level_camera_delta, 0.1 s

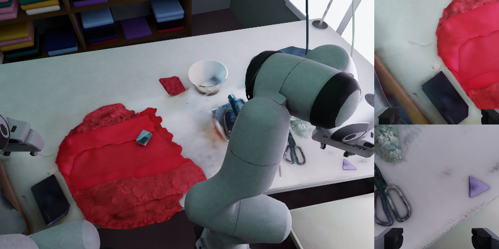R 567 846 477, 4 100 -2, 90 -4 -44, 70. L -560 744 409, 0 100 -1, 100 0 0, 78. Camera 979, 0 82 58, 100 0 0

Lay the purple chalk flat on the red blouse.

R536519496501498504502 L500500500500500500500
